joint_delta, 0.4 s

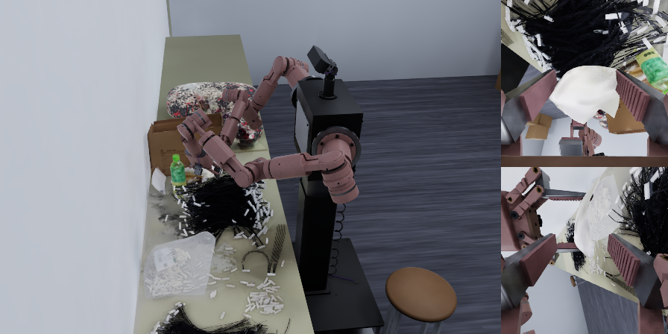R joints -67 83 81 -129 45 84 81, 375 -19 284, 41 77 -50, -22 -44 -87, 59. L joints -157 -113 102 -57 -41 107 -119, 405 11 252, -23 -44 -87, 88 -47 0, 66. Camera 401 1561 1343, -8 -82 -56, -99 10 0

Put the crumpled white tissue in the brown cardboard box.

R500529466557462457475459 L500500500500500500500461
